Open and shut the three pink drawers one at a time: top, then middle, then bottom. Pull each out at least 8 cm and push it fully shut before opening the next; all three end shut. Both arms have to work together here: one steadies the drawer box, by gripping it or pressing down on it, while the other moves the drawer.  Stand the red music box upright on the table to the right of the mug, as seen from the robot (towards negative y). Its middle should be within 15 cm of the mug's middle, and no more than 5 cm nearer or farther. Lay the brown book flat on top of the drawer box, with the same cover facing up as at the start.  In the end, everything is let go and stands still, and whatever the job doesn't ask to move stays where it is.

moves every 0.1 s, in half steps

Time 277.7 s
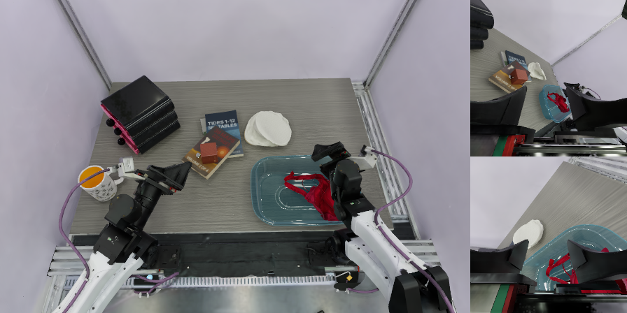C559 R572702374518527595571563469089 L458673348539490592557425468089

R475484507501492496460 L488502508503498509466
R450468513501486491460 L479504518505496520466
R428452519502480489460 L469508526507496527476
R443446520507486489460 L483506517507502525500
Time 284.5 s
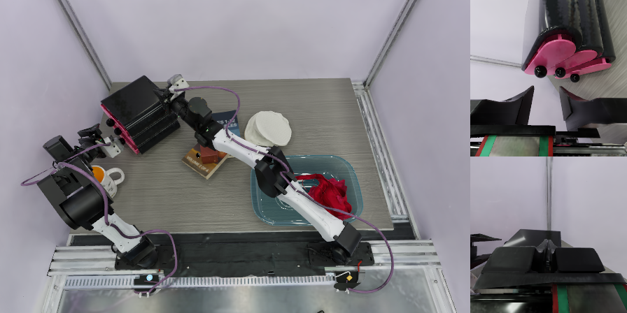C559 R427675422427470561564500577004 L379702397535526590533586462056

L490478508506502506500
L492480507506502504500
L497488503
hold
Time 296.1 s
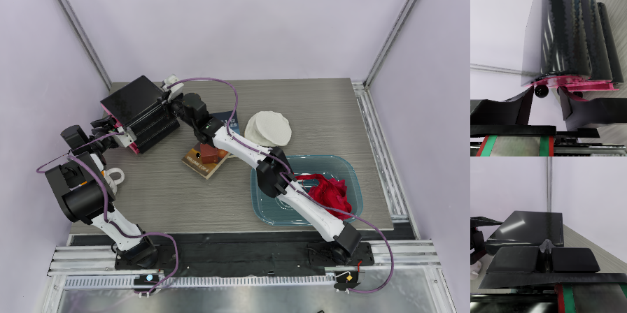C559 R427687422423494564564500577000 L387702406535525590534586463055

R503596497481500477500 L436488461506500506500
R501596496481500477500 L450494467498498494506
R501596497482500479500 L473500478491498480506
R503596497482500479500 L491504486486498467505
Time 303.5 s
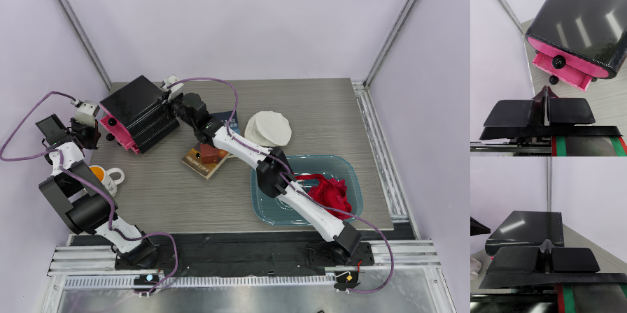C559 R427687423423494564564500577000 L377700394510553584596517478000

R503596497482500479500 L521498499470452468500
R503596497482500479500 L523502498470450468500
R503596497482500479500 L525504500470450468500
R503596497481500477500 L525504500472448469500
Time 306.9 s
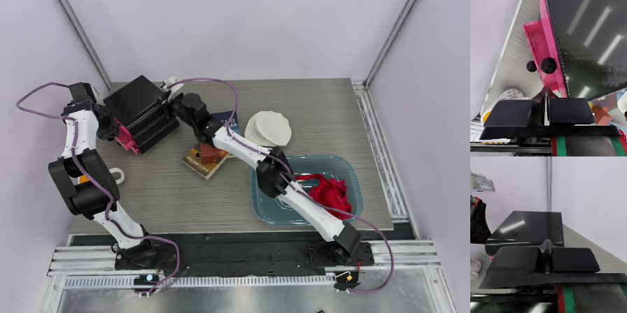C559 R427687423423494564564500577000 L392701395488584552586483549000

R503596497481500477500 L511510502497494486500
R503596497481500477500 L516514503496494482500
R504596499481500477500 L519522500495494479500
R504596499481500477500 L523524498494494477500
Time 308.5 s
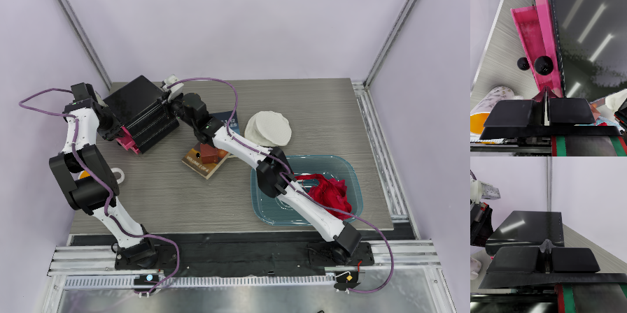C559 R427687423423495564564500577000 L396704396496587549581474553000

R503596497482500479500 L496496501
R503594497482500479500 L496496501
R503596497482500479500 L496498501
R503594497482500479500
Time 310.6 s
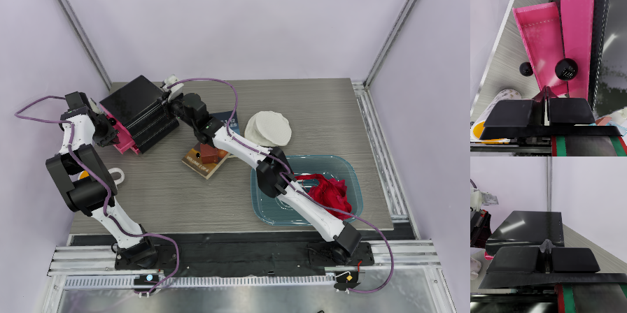C559 R427687423423494564564500577000 L390710392494587548582476552000

R503594497481500477500 L486512467480516509500
R503594497481500477500 L488512470481514507500
R504594499481500477500 L485516469479512507500
R503594497481500477500 L484518467479512507500
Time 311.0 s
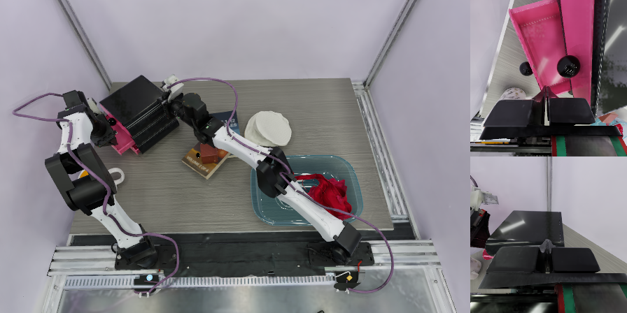C559 R427687422423495564564500577000 L389709391495589545585480549000

R504594499482500479500 L484518467479512507500
R503594497482500479500 L484518465477514508500
R504594499482500479500 L482518466475514509500
R503594497482500479500 L485518469475514509500
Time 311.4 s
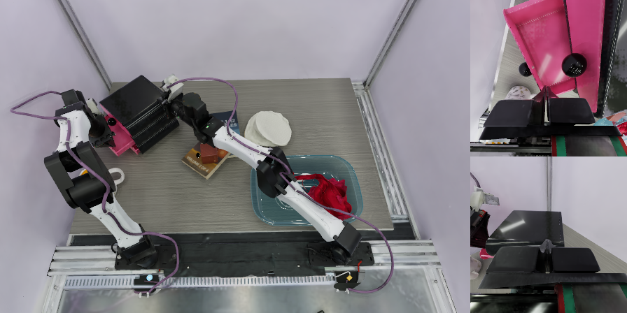C559 R427687422423495564564500577000 L387709389495591540588484546000

R503594497482500479500 L488516472479510507500
R503596497482500479500 L493516473485508505500
R503594497482500479500 L494514477487506505500
R503594497484500478500 L497514478489504504500
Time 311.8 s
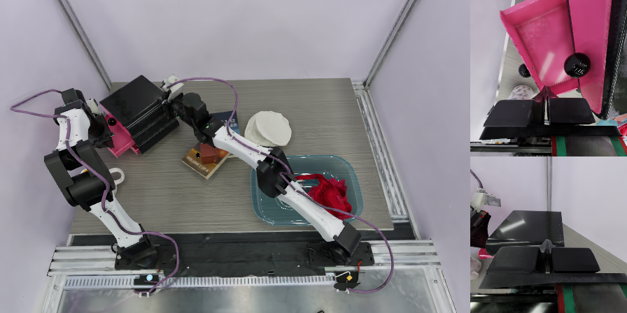C559 R427687422423495564564500577000 L386710388495593538589487544000

R503594497482500479500 L497514478488504502500
R503594497482500479500 L498512482490502501500
R504594499482500479500 L499512485492502501500
R503594497482500479500 L501508491
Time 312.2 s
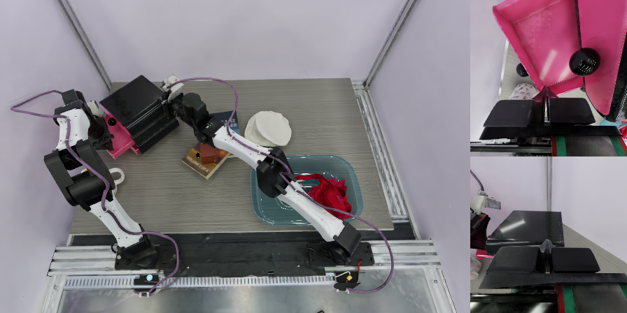C559 R427687422423495564564500577000 L385711386494594534590490543000

R503594497482500479500 L501506496
R503594497482500479500
R503594497482500479500
R503594497482500479500
R503596497482500479500
R503594497482500479500
R503594497482500479500
R503594497482500479500
R504596499482500479500
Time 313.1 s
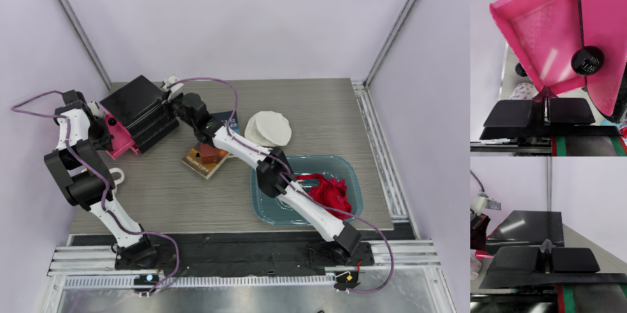C559 R427687423423494564564500577000 L385711385494594533590491543000

R504596499482500479500
R503596497482500479500
R503596497482500479500
R503594497482500479500
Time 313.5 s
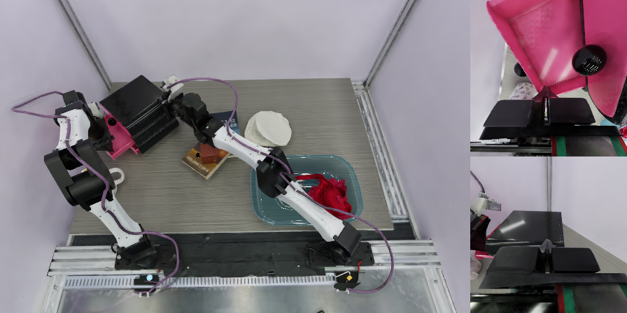C559 R427687423423494564564500577000 L385711385494594533590491543000

R503596497482500479500 L501498504
R503596497481500477500
R503594497482500479500 L501478504
R503594497481500477500 L499458504
R503594497481500477500 L499440503
R503594497481500477500 L498424505
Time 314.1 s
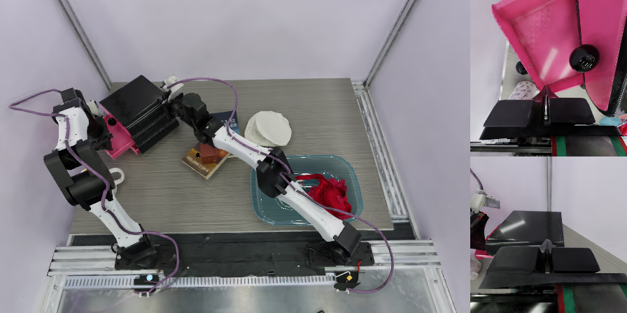C559 R427687423423494564564500577000 L385708386494594533590491543000

R504594499482500479500 L498430501
R503594497482500479500 L500444494
R503594497482500479500 L484466478501504502500
R503594497482500479500 L467478467504508505500
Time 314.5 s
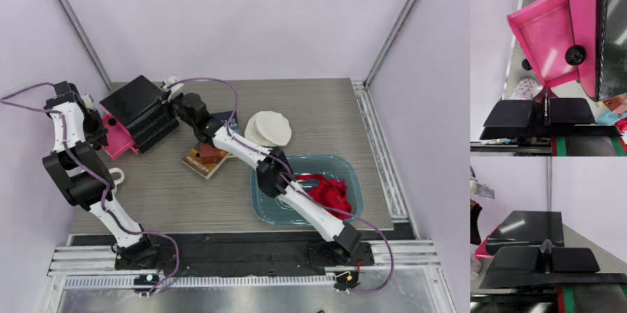C559 R427687423423494564564500577000 L383702385493594533590491543000

R504594499482500479500 L453482461510512509500
R504594499482500479500 L451482458513516512500
R503596497482500479500 L471486478517516511500
R503596497482500479500 L485488501519516512500
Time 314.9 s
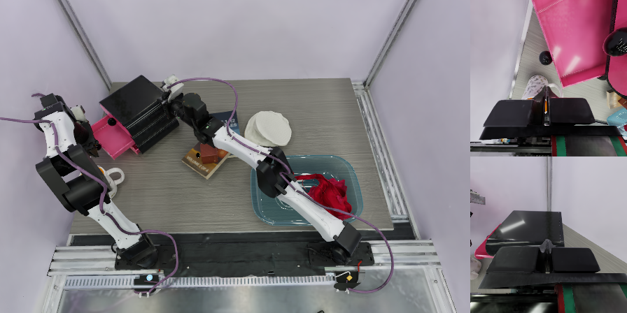C559 R427687423423494564564500577000 L376706376493595531591494541000

R503596497482500479500 L498498518518514510500
R503594497481500477500 L501510521517510507500
R503596497481500477500 L502514523515508507500
R503594497481500477500 L502514523517506507500
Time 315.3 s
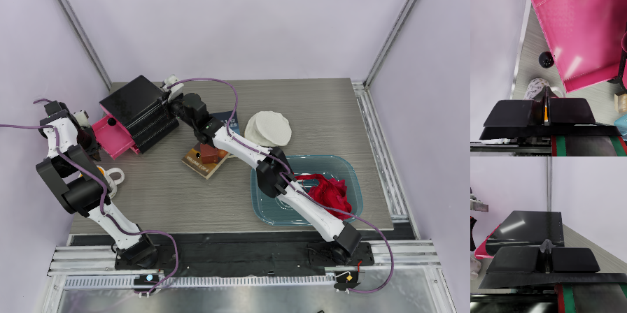C559 R427687423423494564564500577000 L376713376492595532592494539000

R503594497481500477500 L513500538525510506500
R503594497481500477500 L524484551535514505500
R503594497481500477500 L535468564543516502500
R504594499481500477500 L542454572549518502500
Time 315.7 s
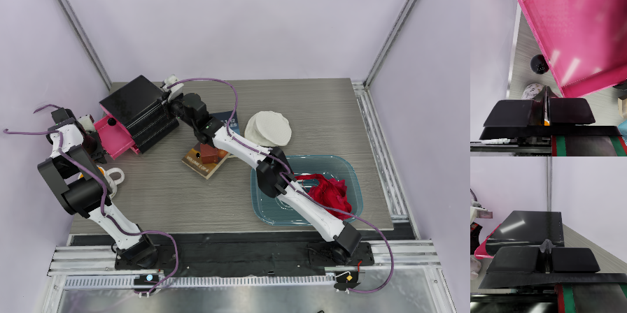C559 R427687423423494564564500577000 L379718378495592538593491536000

R504594499481500477500 L544448578552520499500
R504594499482500479500 L545450575552520497500
R503594497482500479500 L541452570552522497500
R501594497482500479500 L542452566552524497500
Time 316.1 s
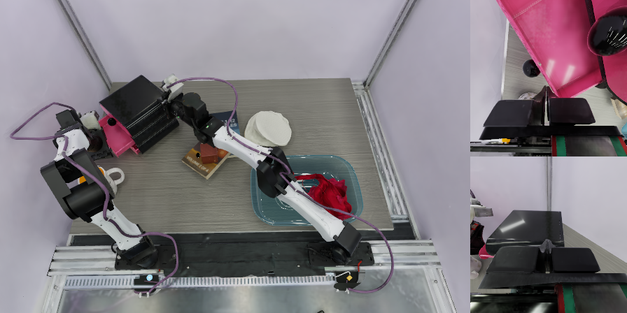C559 R427687422423495564564500577000 L383718383499585552595484528000

R501594497482500479500 L539450563551526499500
R503594497484500478500 L538448561551526501500
R501594497485500480500 L538446559551528501500
R502594499485500480500 L537446557552530503500
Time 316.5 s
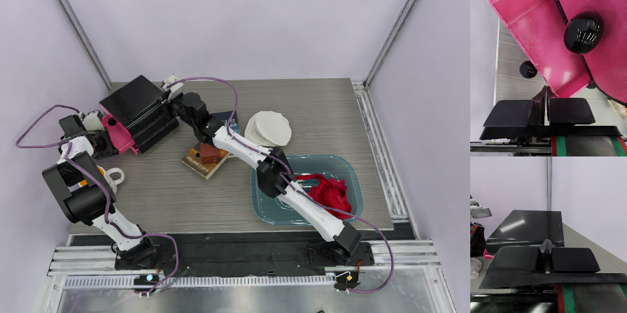C559 R427687422423495564564500577000 L387719387505577564596478519000

R504594499483500481500 L540442560552534503500
R504594499483500481500 L543442561554538504500
R503594497483500481500 L543440563553542505500
R503594497484500478500 L545440563551544506500
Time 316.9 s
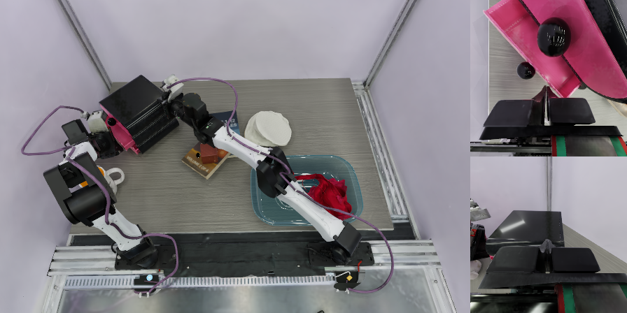C559 R427687423423494564564500577000 L391718391514567573597476504000

R503594497482500479500 L545440561547542507500
R503594497482500479500 L546448558542538506500
R503594497482500479500 L549460555533530503500
R503594497482500479500 L551468554524524502500
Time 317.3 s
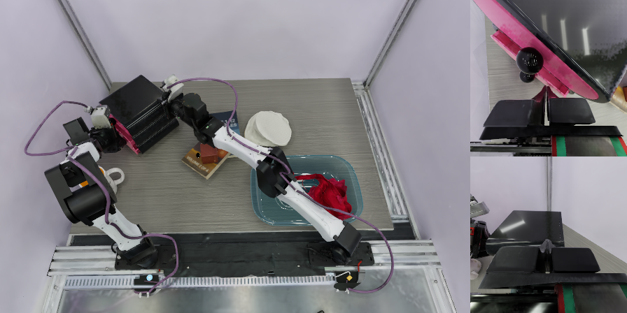C559 R427687423423494564564500577000 L394715397521557579597478490000

R503594497482500479500 L541472545520518502500
R503594497482500479500 L531472534515514501500
R503594497482500479500 L519470525515510499500
R503594497481500477500 L519470525515510499500
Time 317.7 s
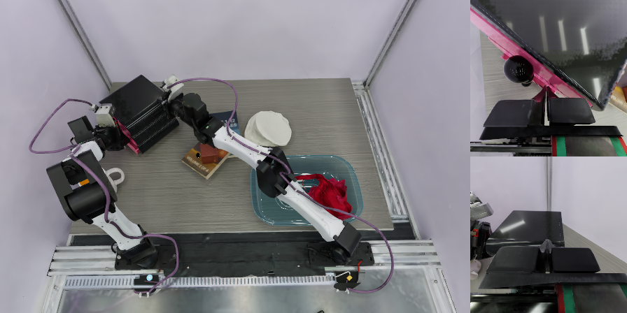C559 R427687423423494564564500577000 L396715399523556579597479487000

R503594497481500477500 L508470510515510499500
R503594497482500479500 L497470499515510499500
R504594499482500479500 L490470489515510499500
R504594499482500479500 L494472489513510500500
R503594497482500479500 L490476484511508502500
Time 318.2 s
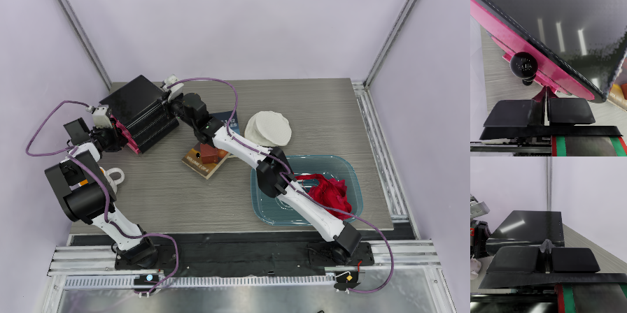C559 R427687423423494564564500577000 L395715397525554580596478485000

R503594497482500479500 L492474484510508503500
R503594497482500479500 L493474481510508503500
R503594497482500479500 L491472480508506504500
R503594497482500479500 L493474479507506502500
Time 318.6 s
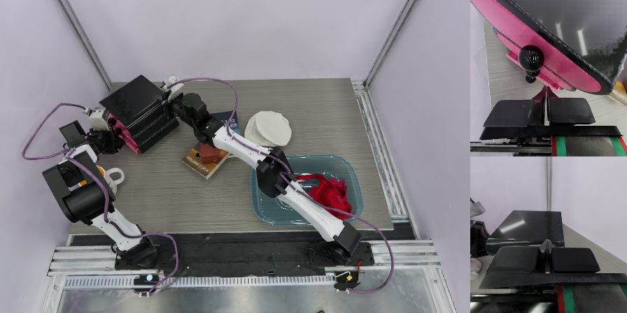C559 R427687423423494564564500577000 L392715396526553581596478484000

R503594497482500479500 L497474478507506502500
R503594497482500479500 L497472478507506502500
R503594497482500479500 L502472480505506502500
R503594497482500479500 L504472488505506502500
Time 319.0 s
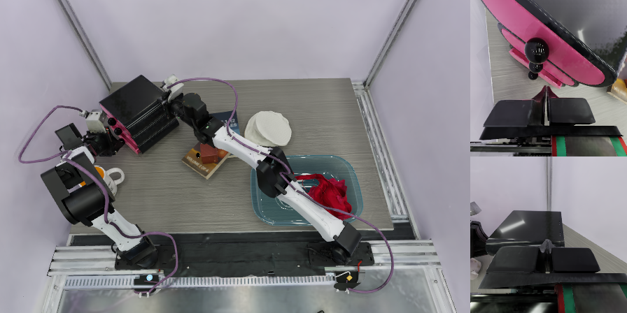C559 R427687423423494564564500577000 L391715393526553581596479483000

R503594497482500479500 L507472491504506501500
R503594497482500479500 L508474493504504501500
R503594497482500479500 L506472494506504500500
R504594499482500479500 L507472495507504502500
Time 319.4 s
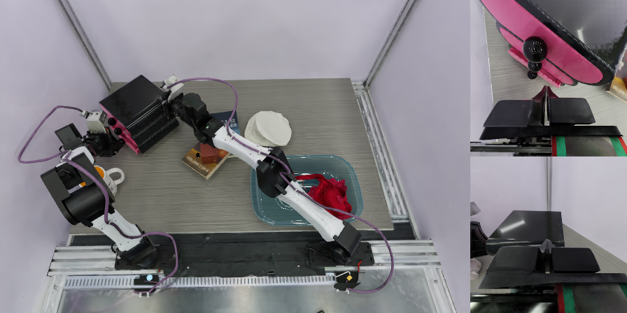C559 R427687423423494564564500577000 L391714393526553581596478483000

R504594499482500479500 L505474496507504502500
R503594497482500479500 L503484497
R503594497482500479500 L503496497
R503594497482500479500 L501506497
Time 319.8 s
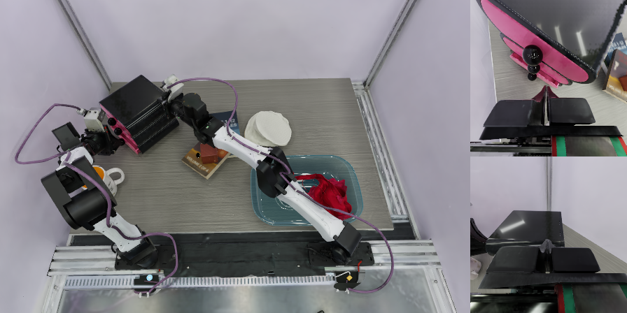C559 R427687423423494564564500577000 L392711393527550582596480480000

R503594497482500479500 L501508497
R503594497482500479500 L500506500
R503594497482500479500 L500506500
R503594497482500479500 L500504500
R503594497482500479500 L500504500
R503594497482500479500 L500504500
R503594497482500479500 L500504500
R503594497482500479500
R503594497482500479500
R503594497482500479500 L486514507504510511540
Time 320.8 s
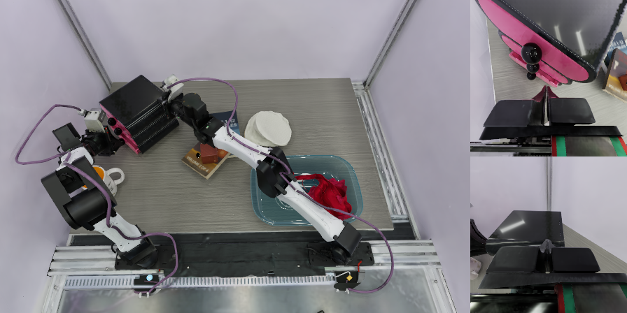C559 R427687423423494564564500577000 L392711392528551582596480480003

R504594499482500479500 L473526514509520520540
R503594497482500479500 L465538521514532529540
R503594497482500479500 L457540528520538533531
R503594497482500479500 L462526537526542538527
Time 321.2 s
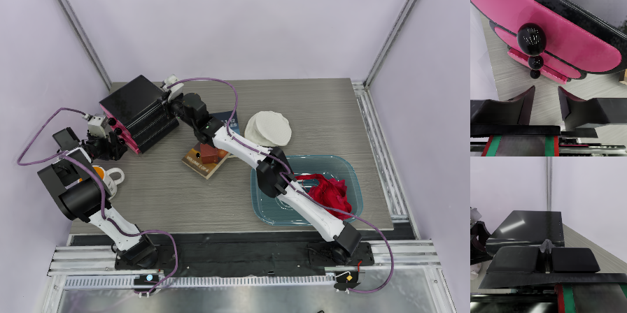C559 R427687423423494564564500577000 L388720393532552579594489469059

R504594499482500479500 L467516539528542539516
R503594497482500479500 L479512543528540537500
R503594497482500479500 L486512545526538533500
R503594497482500479500 L492512543524534527500
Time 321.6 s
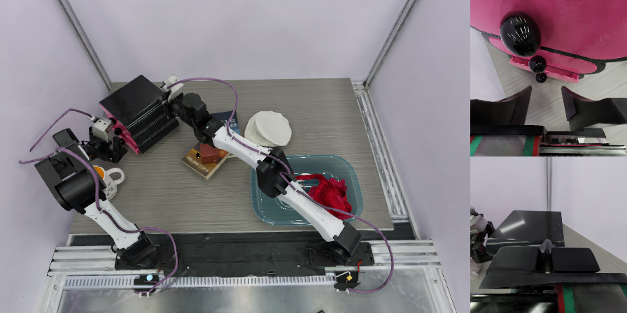C559 R427687423423494564564500577000 L385724396538550577588506453067

R503594497482500479500 L498508543522532522500
R503594497482500479500 L501504540520526516500
R503594497482500479500 L501496534517520511500
R503594497482500479500 L506496530515518507500
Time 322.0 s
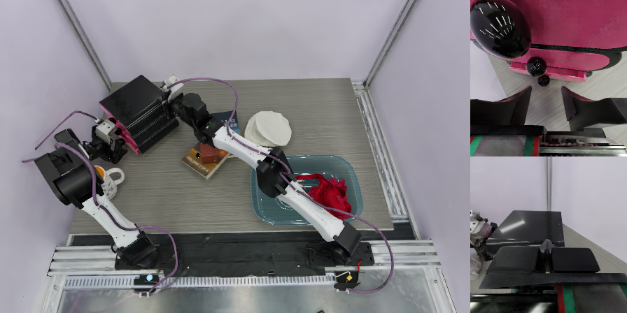C559 R427687423423494564564500577000 L384727399542549576582514445067

R503594497482500479500 L509496531513518506500
R503594497482500479500 L509500531513518506500
R503594497482500479500 L511504532512518504500
R503594497482500479500 L511504526511516502500
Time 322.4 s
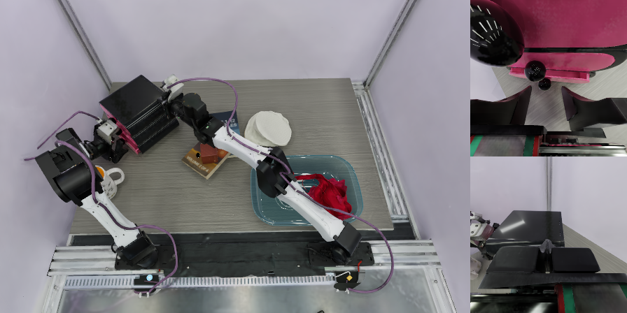C559 R427687423423494564564500577000 L384729401546547575578519441067

R503594497482500479500 L508500523509512501500
R503594497482500479500 L507494519509508501500
R503594497482500479500 L505490520507506502500
R503594497482500479500 L505488520506506500500
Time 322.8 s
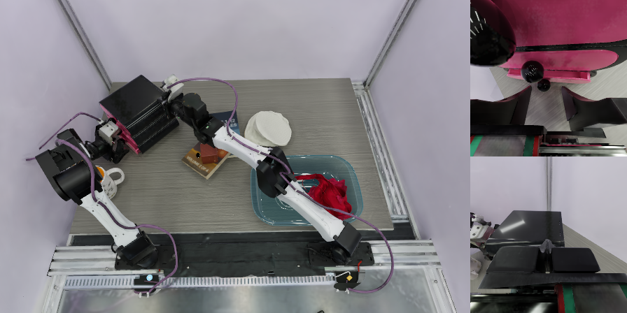C559 R427687423423494564564500577000 L385729402547546575577520439067

R504594499482500479500 L504490518506506500500
R503594497482500479500 L503492516506506500500
R503594497482500479500 L503498509
R503594497482500479500
